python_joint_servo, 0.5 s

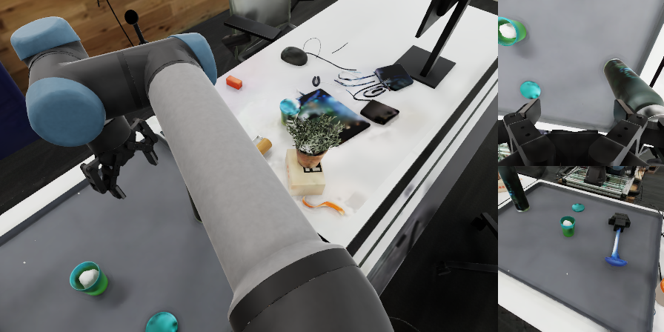R joints -202 -75 81 -85 -97 -33, 551 -109 289, -21 -4 -98, 20 -98 -1, 85. Camera 153 2 812, 39 -44 -81, -74 -67 0
arm.servo_j([-3.527, -1.316, 1.412, -1.485, -1.685, -0.573])
arm.gripper.move(0.085)

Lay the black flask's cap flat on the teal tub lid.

arm.servo_j([-3.784, -1.413, 1.478, -1.628, -1.576, -0.822])
